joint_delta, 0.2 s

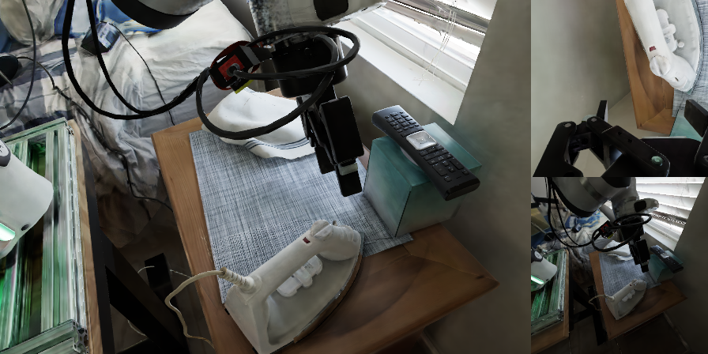R joints -18 14 -5 -140 -65 148 49, 427 -251 205, -4 -51 -86, 22 83 -51, 87. Camera 268 -477 524, 20 65 -74, 90 -42 -13

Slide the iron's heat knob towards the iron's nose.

R498457477433338546506501
